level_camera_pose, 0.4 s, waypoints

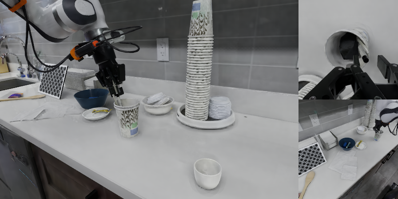R -127 198 664, 24 95 -17, -77 30 56, 36. Camera 349, -2 33 94, 100 5 0
R468550416524595483423530556036

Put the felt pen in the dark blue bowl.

R470551415524595482424530557036
